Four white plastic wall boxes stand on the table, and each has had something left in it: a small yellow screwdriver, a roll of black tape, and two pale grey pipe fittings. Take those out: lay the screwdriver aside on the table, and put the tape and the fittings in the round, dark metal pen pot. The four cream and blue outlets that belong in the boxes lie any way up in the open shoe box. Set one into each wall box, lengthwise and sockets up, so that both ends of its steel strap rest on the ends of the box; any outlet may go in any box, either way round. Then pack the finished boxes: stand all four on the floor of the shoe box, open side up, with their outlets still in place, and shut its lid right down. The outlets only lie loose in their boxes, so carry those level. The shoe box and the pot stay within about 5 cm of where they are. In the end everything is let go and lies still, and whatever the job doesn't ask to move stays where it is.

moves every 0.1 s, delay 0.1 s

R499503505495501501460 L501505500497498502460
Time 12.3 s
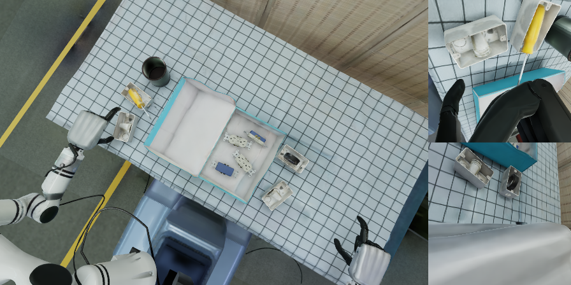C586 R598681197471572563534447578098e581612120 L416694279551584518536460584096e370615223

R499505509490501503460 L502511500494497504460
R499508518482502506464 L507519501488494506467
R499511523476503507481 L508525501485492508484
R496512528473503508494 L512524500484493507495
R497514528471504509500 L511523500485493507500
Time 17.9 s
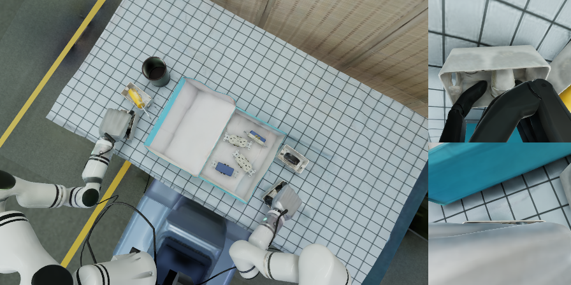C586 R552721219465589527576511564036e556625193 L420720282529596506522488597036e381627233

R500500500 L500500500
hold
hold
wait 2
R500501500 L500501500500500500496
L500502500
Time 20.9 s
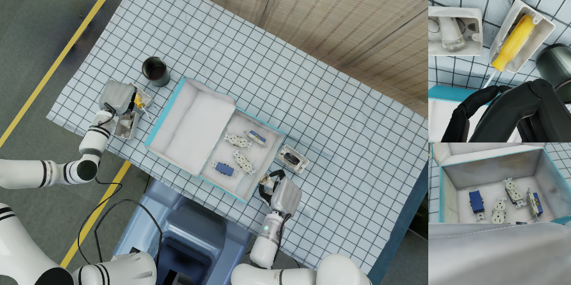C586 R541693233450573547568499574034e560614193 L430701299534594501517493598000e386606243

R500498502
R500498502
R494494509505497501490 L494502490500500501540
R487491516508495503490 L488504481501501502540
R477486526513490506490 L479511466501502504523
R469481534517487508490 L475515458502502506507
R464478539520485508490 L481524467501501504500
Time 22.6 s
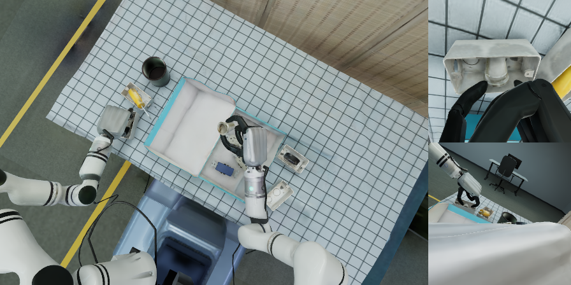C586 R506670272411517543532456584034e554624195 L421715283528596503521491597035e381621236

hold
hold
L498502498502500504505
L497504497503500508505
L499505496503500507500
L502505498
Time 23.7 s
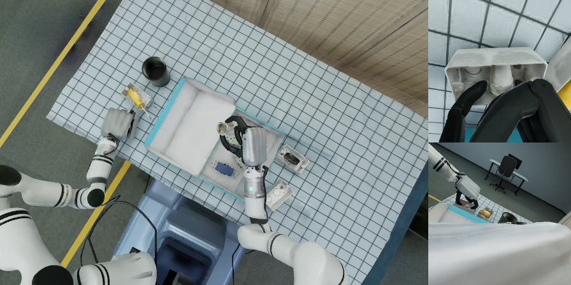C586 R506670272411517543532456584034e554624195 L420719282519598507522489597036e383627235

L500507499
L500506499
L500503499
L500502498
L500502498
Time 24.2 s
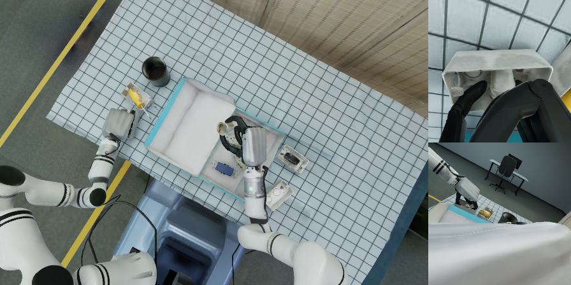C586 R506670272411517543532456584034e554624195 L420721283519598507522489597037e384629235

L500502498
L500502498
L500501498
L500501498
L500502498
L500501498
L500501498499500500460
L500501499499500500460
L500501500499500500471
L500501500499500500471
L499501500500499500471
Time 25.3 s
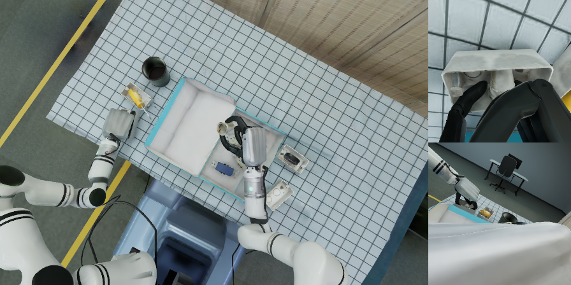C586 R506670272411517543532456584033e554624195 L420721282519598507522489597035e384629235

L500500500500500500490
hold
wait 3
L500489500
L500479500
L501463504
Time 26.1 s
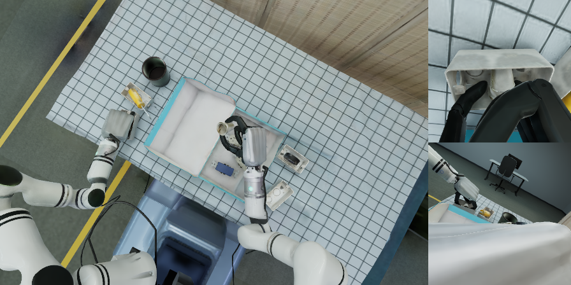C586 R506670272411517543532456584033e554624195 L419719281519598505522491597034e383626236

L502453508
L511455522501499497490
L519462534500498495490
L529465547499498493490
L534467554498498492490
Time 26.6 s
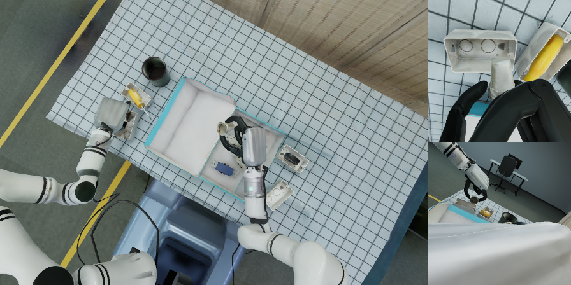C586 R506670272411517543532456584033e554624195 L424703289523597502519493598034e384610240

L536471560498499492490
L537477560498499492490
L537484560498498492490
L538489560498498492490
L532498549498499493490
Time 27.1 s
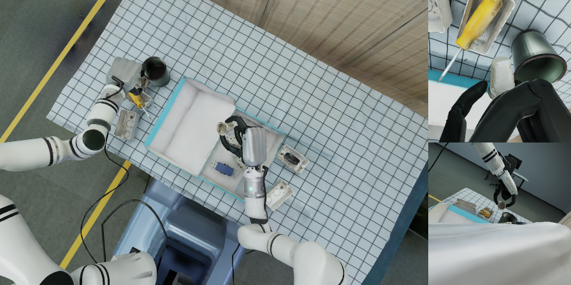C586 R506670272411517543532456584033e554624195 L440694316536593496513499599034e396599248

L526504538499499495490
L514516520
L507523508
L503521501
L501513502
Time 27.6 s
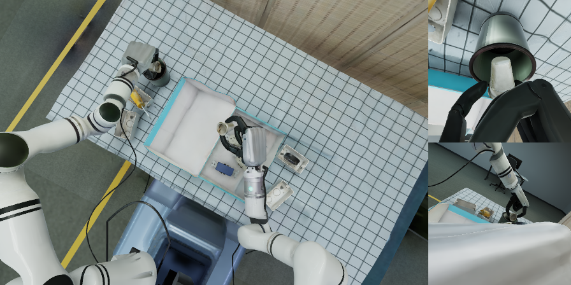C586 R506670272411517543532456584033e554624195 L448701328542591494512501599034e405607252

L501504503
L500500503
L501497503501500500521
L501497503501500500521
L501497503501500500516
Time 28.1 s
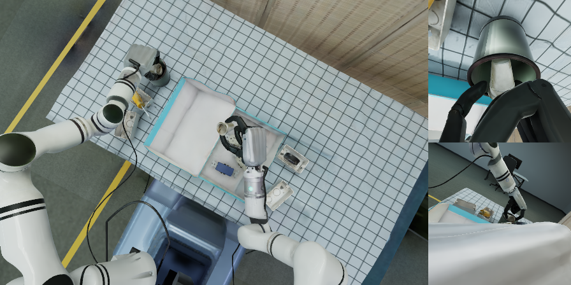C586 R506670272411517543532456584033e554624195 L448704328542591494512501599038e405610252

L501496503501500500506
L501497502
L501498502
hold
hold
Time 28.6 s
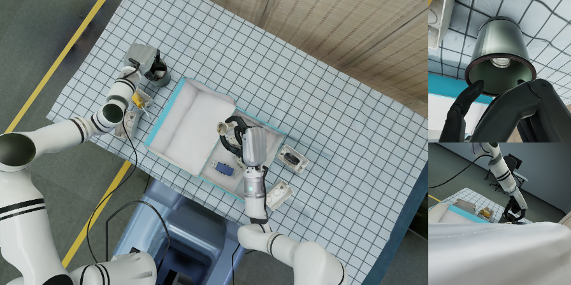C586 R506670272411517543532456584033e554624195 L448703329542591495512500599044e405609252

hold
L500490500
L500479500
L507470491506505499500
L515467481510509499500
L525474465514514497509
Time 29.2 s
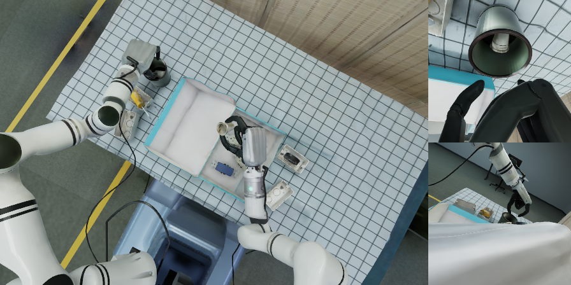C586 R506670272411517543532456584033e554624195 L451694326542591498517495598044e402605251

L532477458519518496509
L534483451519520496506
L535483451519520496500
L534483451519519496500
L534484452519519496500
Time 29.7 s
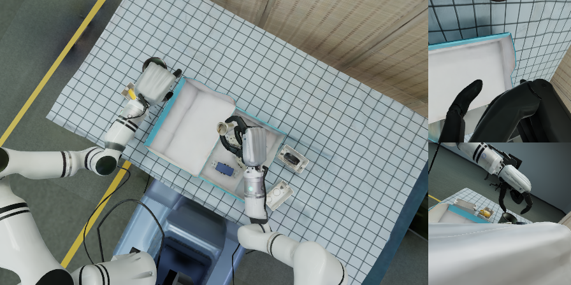C586 R506670272411517543532456584033e554624195 L469681305549586513547461579050e392613246

L535484452519520496500
L534484453519520497500
L534483454519520497500
L535483454519520497500
L533484459518518497500
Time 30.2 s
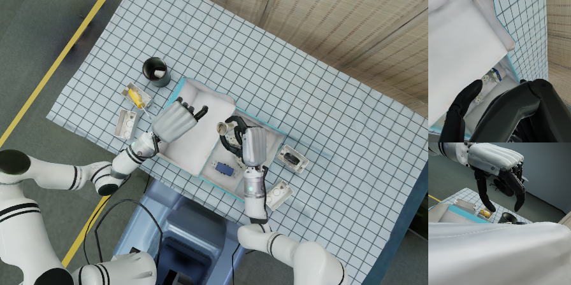C586 R506670272411517543532456584033e554624195 L488671281561576523566435538050e393623244

L531485463516516497500
L521490474511511498500
L514494482507508499500
L506498492504504500500
L502500497
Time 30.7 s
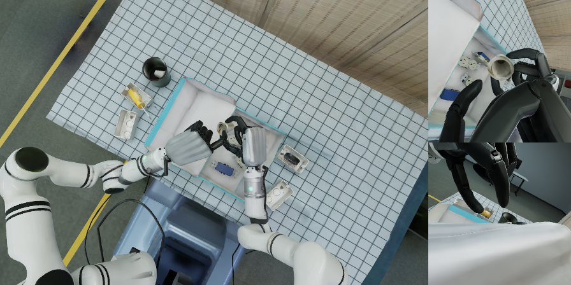C586 R506670272411517543532456584033e554624195 L500664267569568524568427508050e398627246

hold
hold
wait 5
L505505504
L510510509
L512512512
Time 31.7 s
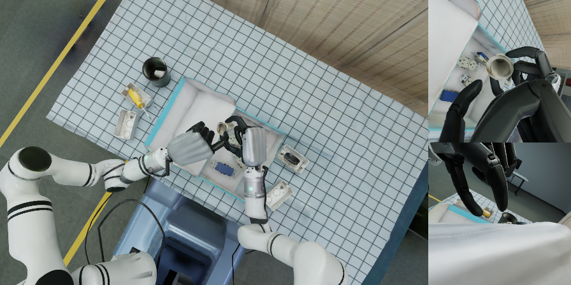C586 R506670272411517543532456584033e554624195 L501666268569568524569428507050e400628246

L512511511
L509508509
L507506507
L504503504500499500460
L501501502499499500460
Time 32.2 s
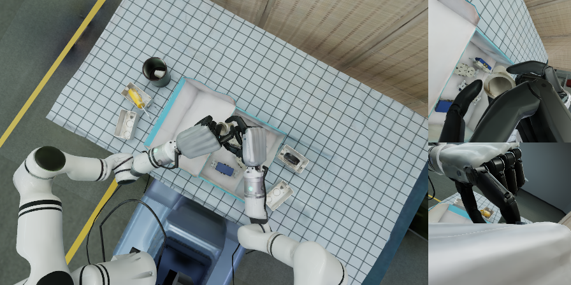C586 R506670272411517543532456584033e554624195 L505670272569568524569428507042e405632246

L500499501499500500471
L500499500500500500471
L500499500500500499471
L501499501
L500498500
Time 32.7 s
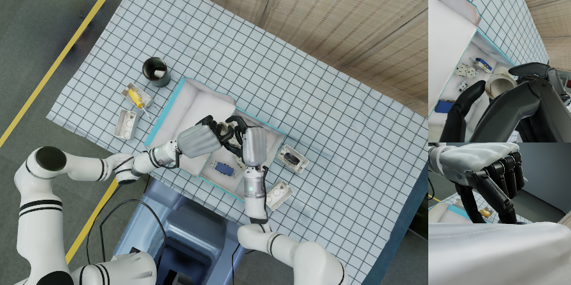C586 R506670272411517543532456584033e554624195 L505671272569568524569428508034e405632246

L500498500
hold
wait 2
R500500500500500500521
R500500500500500500521
R500500500500500500516
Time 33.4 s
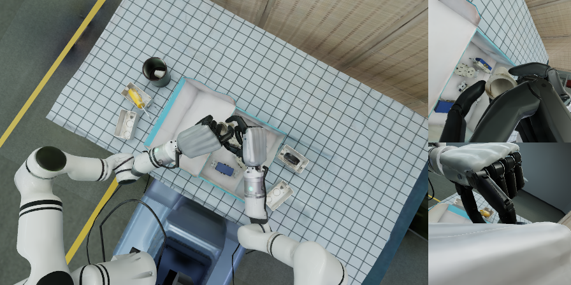C586 R506670272411517543532456584037e554624195 L506670272569568524568427508034e405632246

R500499500501500500506 L500503500
L500503500
L499503500
L500502500
R511502498 L492500502
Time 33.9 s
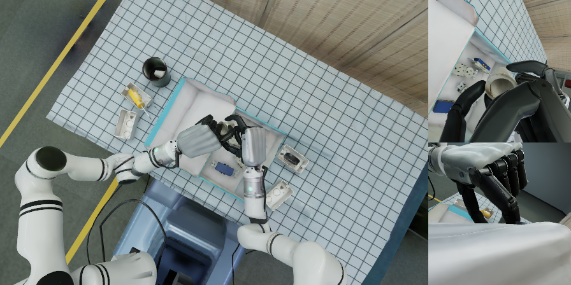C586 R505670272411517543532455584042e554624195 L506670272570567524568427508034e404632246

R521504495 L485498505
R535510491496502497500 L477502514496495502490
R542514488493504495500 L474506520493491504490
R547520486487508489491 L466512531487486507490
R548526484481511484491 L459514540483482508490
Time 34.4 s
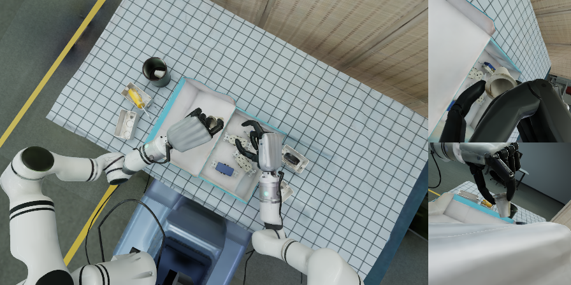C586 R520675268414525545533460585042e561621191 L496672278565572524570431520034e399627246

R548526484479512484500 L454516545482479508490
R547525484479512484500 L454516545482479508490
R547525484479512484500 L454516545482480509490
R547525484479512484500 L454515545482480509490
R546525485479512484500 L456513545482480508490
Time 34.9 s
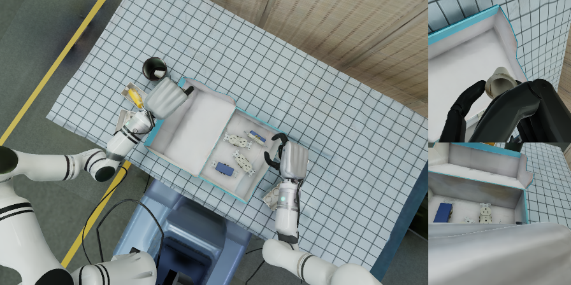C586 R545689259438566543542482589040e564606191 L473682301545588516563456565034e393614246

R545525485479512484500 L458513545482480508490
R542523486481511485500 L457513547482480509490
R538521487483510487500 L458512547482480509490
R525516491488507492500 L466513539486484507490
R515511494492505495500 L474514531489488505490
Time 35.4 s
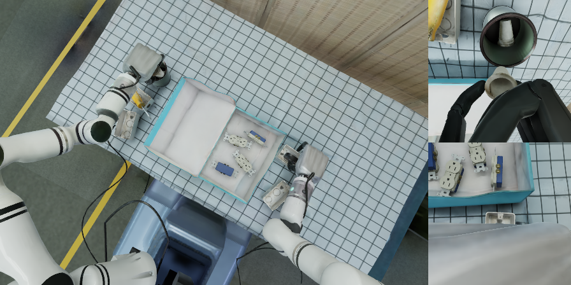C586 R567701252467591525556498583040e557599196 L450691324528596498536491593034e400600250

R506505497496502497500 L487522516494494503490
L497526506
L501525498
L499518499
L499508501
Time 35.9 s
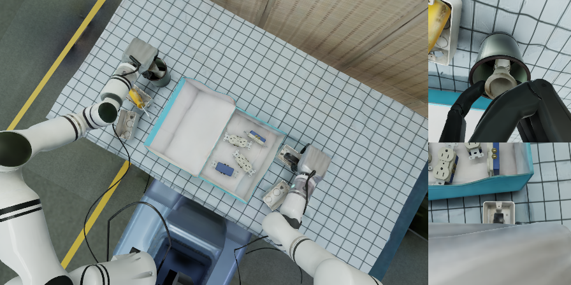C586 R570703251471593521558500581040e555600198 L445701330525597493529499596034e407604253

L499503500
L499500500499499500528
L500500500499499500528
L500499501500500500519
L499499501501501500505
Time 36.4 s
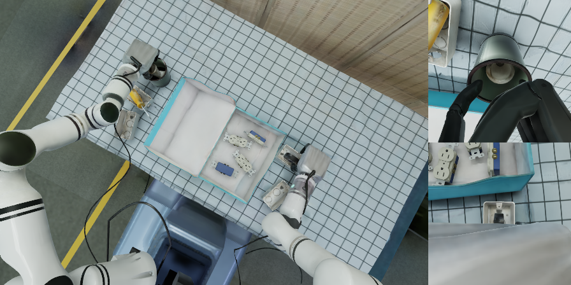C586 R570703251471593521558500581040e555600198 L445703329525597492529500596049e407606253

hold
hold
hold
hold
hold
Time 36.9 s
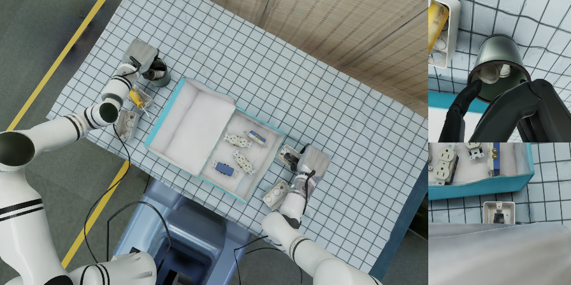C586 R570703251471593521558500581040e555600198 L444702330525597493529500596050e406606253

L501489500
L500479500
L500475494506500497500
L501478485512501493500
L500491472518501488493
L499499467523501485493
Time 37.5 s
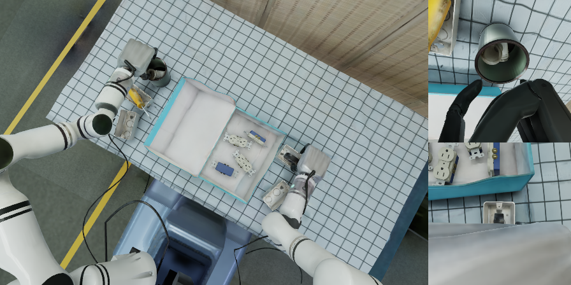C586 R570703251471593521558500581040e555600198 L446693326532594505530485594050e399604250

L497508464519503486500
L495509467515504489500
L488510475507508495500
L485512478500512499500
L478511486493516505500
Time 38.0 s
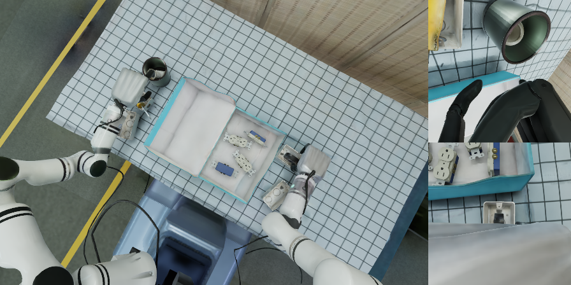C586 R570703251471593521558500581040e555600198 L445694311553582522533456583048e387622240

L476513489488518510500
L472511494486520514500
L474512494484522514500
L473511497487521515500
L476510498489519514500
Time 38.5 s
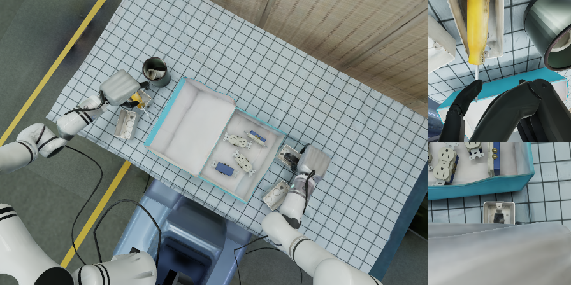C586 R570703251471593521558500581040e555600198 L435701304543589482565484575048e387608243

L485506499493514509500
L491504500497510506500
L496503498498505503500
L499502500
hold
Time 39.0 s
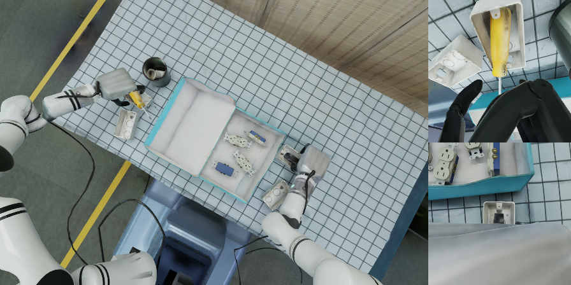C586 R570703251471593521558500581040e555600198 L429703303528590466578500563048e393608247

hold
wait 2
R501509500 L500505499497502503500
R501519500 L501509499495504506500
R500524499 L502513500496505507500
R500523499 L502516500496505507500
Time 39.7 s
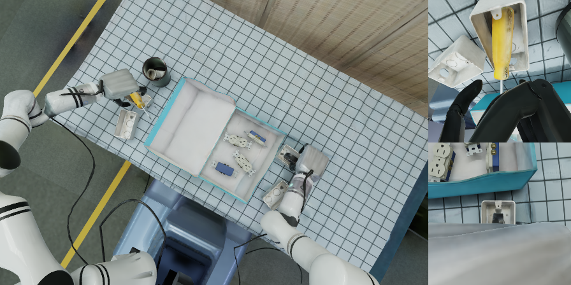C586 R570708251471593521558500581040e555604198 L429706302522589461580507560048e396609248

R500518499 L501518500497503504500
R500513499 L501518501
R501506500500500501463 L500515499
R501502500500500501463 L498512498
R501500500500500500488 L499506499500500500460
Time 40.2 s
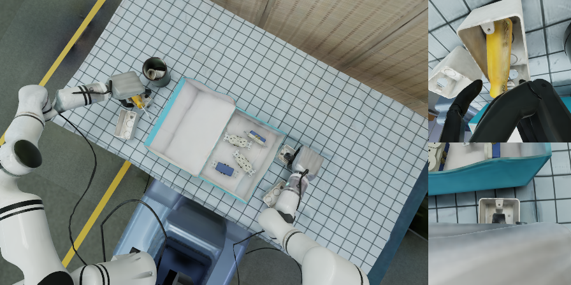C586 R569714251470593521558500582017e554610198 L430713303517589457581512557048e399617249

R501501499500500500488 L499503499500500501460
R501500499500500500488 L499501499500500500481
L499501499500500500481
L499501499500500500481
hold
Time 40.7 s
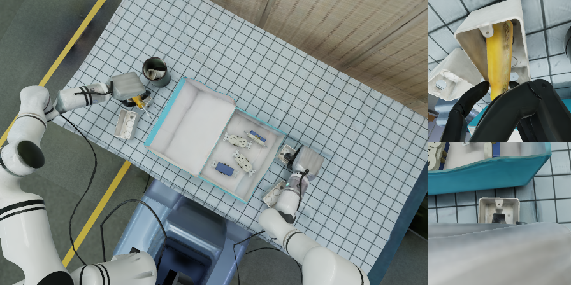C586 R570714251470593521558500582017e555609198 L430714303516589458581512557025e400617249

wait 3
R500490500 L502494495
R500479500 L506487491
R500460504 L508471493
R499449504 L507458499
R491446507507493503490 L487457504505496503490
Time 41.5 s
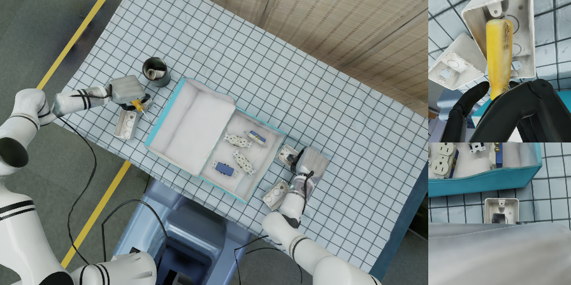C586 R570704249470593520558501582017e557601196 L431708298516589456581513557025e398607249

R482448508512486505490 L470461505508494507490
R471458508514480506490 L453475504509491510490
R462467511516477507490 L446486505512490511490
R453479512517476508490 L445507502511488511490
R449486513517476508490 L450522501511488511490
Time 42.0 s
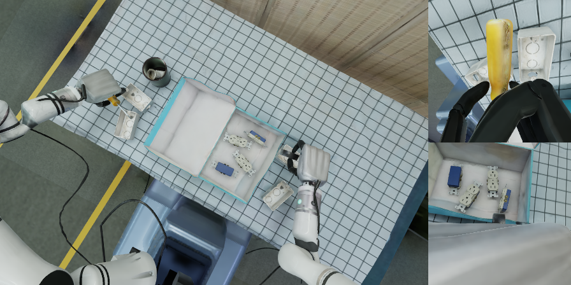C586 R556683254453583529532486594017e566590187 L411696301504597474572515567025e391590243

R445490512517476508490 L456533499510489510490
R445489512517475508490 L462538498508489508490
R446489512517476508490 L477539498504492504490
R445490512517476508490 L490538499502496500490
R444490512517475508490 L499530502
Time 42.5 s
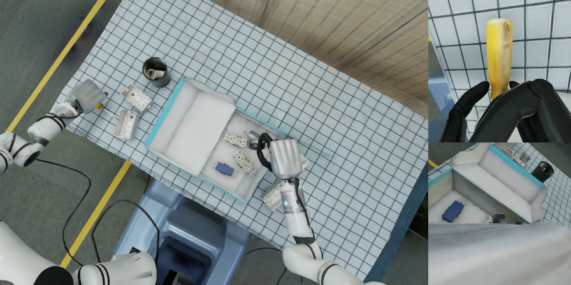C586 R529677260428565526497460592017e571605184 L392713300491599488559515579025e382602239

R445489512518475507490 L500524502
R449489511516478507490 L501517501
R452489510515480506490 L501516497
R500500500500500500490 L500500500500500500490
R500500500500500500490 L500500500500500500490
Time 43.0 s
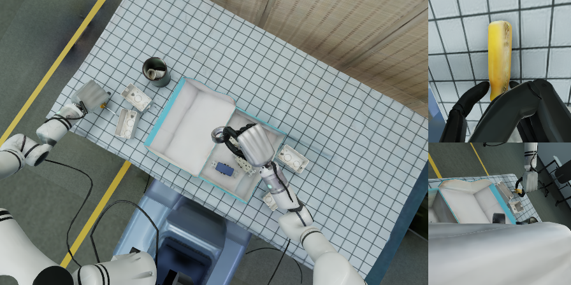C586 R507673265415551512474438574017e563622189 L392718302492599492559512580026e382610239

R498496505502498503490 L499498503
R489497502503496500490 L499495503
R497498500 L500495503
R499498501 L500497503
R499499500 L500498503
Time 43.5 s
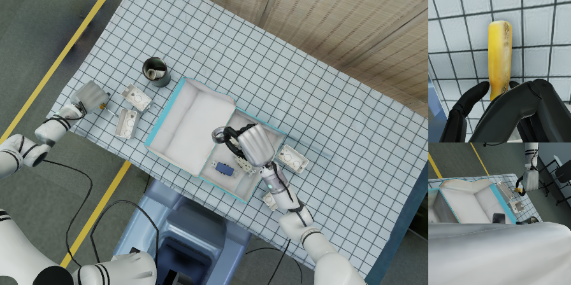C586 R507673266414550511474437573017e563622189 L392718302491599491559512580026e382609239

R498499500 L500498503
R499499500 L498498505
L496498506
L495499505
L497499504
L497499504
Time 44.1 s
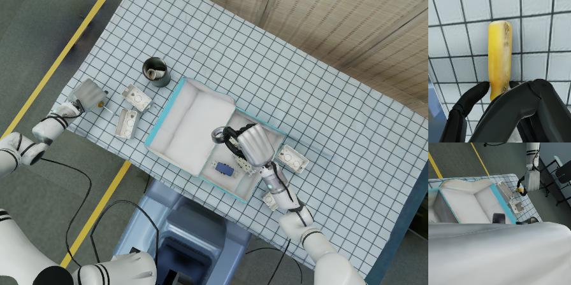C586 R507673266414550511473437573017e563622189 L390717304492599492559512580026e382609239

L496500505
L495500505
L497500504
L498500504
L497501505
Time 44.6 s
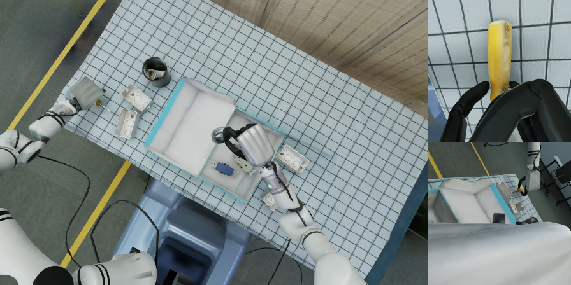C586 R507673266414550511473437573017e563622189 L387717305492599492559512580026e382610239

L496501506
L497501505
L497501504
L497501504
L496502504
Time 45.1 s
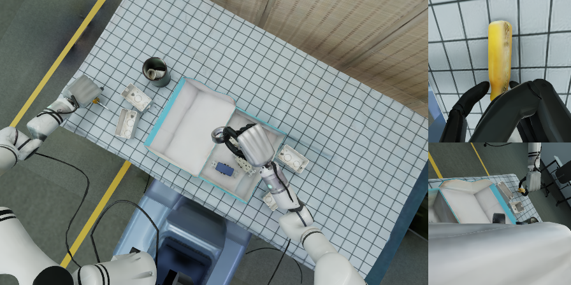C586 R507673266414550511473437573017e563622189 L385718307492599492559512580026e383612239

L498501503
L498503503
L498504503
L498505503
L499504501
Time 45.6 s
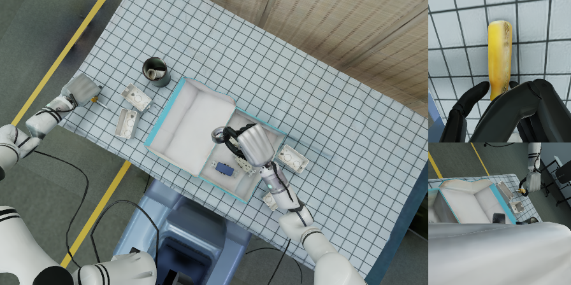C586 R507673266414550511473437573017e563622189 L384719309492599492559511580026e383615239

L500505500
L500507499
L500507498
L500506498
L500505498
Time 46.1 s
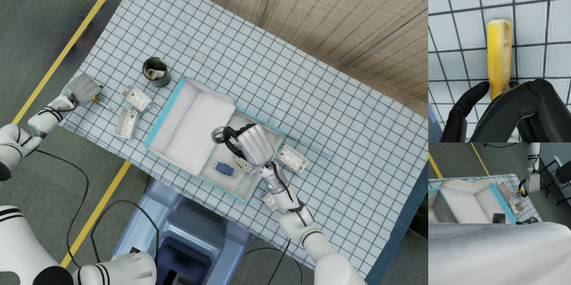C586 R507673266414550511473437573018e563622189 L383721310492599493559511580026e384618239

L500503498
L499502498
L499502498
L499502498
L500502498
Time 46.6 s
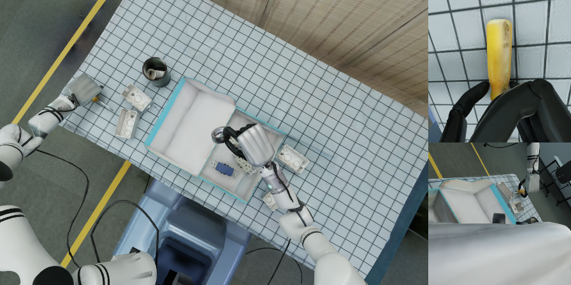C586 R507673266414550511473437573018e563622189 L383722309492599492559511580026e384618239

L500502498
L500502498
L499501498
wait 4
R500500500 L500500501500500500526
R500500500 L500500501500500500526
L500499501500500500518
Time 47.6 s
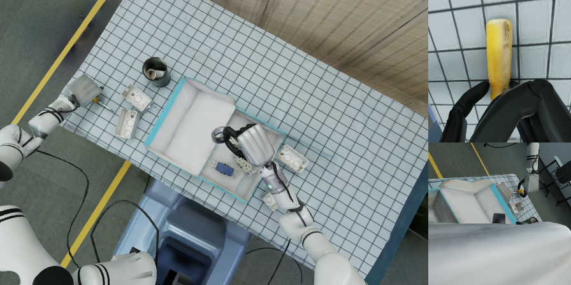C586 R507673266414550511473437573018e563622189 L383722309492599492559512580032e384618239

L501499501501500500506
R500500500 L501499501
R500500500
hold
R492497502502497501490 L500487501
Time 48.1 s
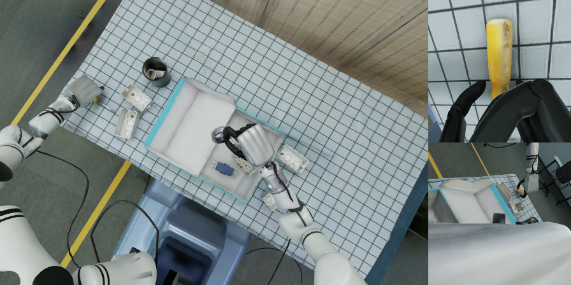C586 R507673266414550511473437573018e563622189 L383722309491599492559512580040e384617239

R485495503505495502490 L500476501
R482495501505494502490 L509462500498500498500
R483496500504494502490 L519454496496500496500
R491497501503497501490 L539459491492499493540
R496500500 L554469485487498490540
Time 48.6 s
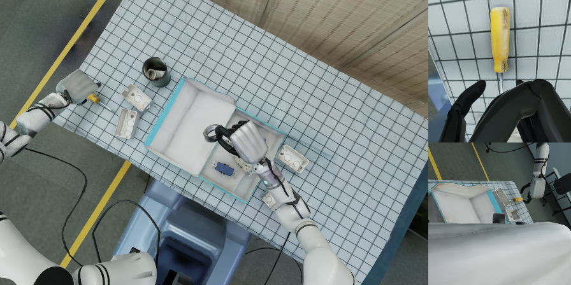C586 R501670267412547507469432566018e559626190 L389707307497599487558513580050e384602241

L564474483486499489522
L562474484486499490508
L562475483486499489505
L561474484487500490500
L561475483487500490500
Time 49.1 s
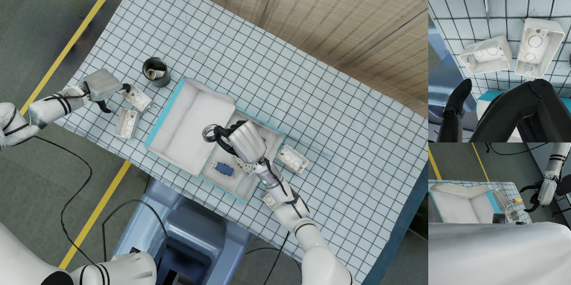C586 R500670267412547507469431566018e559627191 L421694298520590461558521579080e394584243

L562475484487500489500
L561476483487500489500
L561476482487500489500
L563476482487500489500
L563477482487500489500
